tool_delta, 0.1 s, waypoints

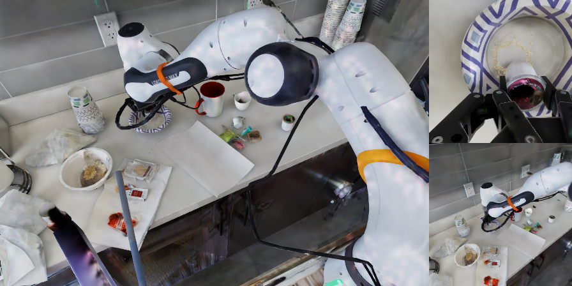R -242 703 725, -7 99 14, -85 2 -53, 43. Camera 747, 0 78 63, 100 0 0

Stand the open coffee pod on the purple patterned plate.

R491507507498498500460
